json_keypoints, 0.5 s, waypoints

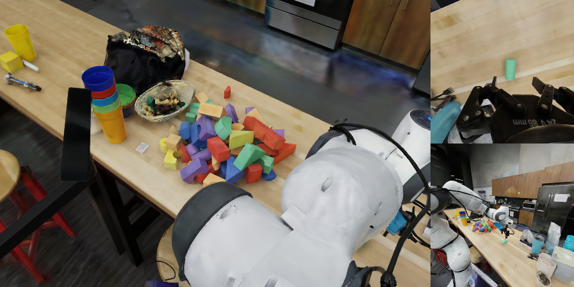R 379 -158 103, 0 0 -100, 51 86 0, 87. Camera -187 -7 873, 61 29 -74, 42 -91 0
{"arm": {"points": [379.3, -157.9, 223.3, 351.8, -203.9, 103.3, 406.7, -112.1, 103.3]}}

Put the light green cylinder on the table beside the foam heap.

{"done": true}
